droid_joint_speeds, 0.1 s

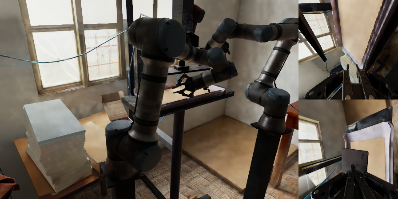R joints -3 -68 -113 -87 51 175, 318 -147 512, 63 1 -78, -78 -1 -63, 0. L joints -162 -103 -97 -116 141 -31, 196 98 417, 60 66 -45, -55 -6 -83, 22. Camera -769 673 824, 85 -37 -38, -40 -92 0

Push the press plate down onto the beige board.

[0.01, 0.00, -0.06, 0.05, 0.00, 0.01, 1.00, 0.00, 0.00, 0.00, 0.00, 0.00, 0.00, 0.75]
